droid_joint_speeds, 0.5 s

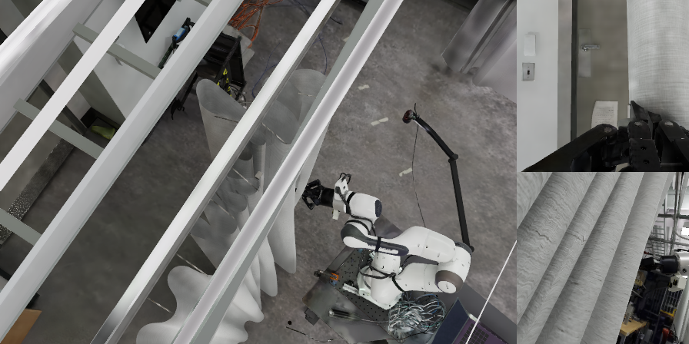R joints 30 -54 -29 -155 3 171 -28, 496 12 587, 86 34 -38, -37 93 0, 5. Camera 248 540 2854, 18 -20 -96, -75 -66 0

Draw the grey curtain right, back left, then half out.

[-0.01, 0.01, 0.01, 0.01, 0.04, -0.02, -0.03, 1.00]
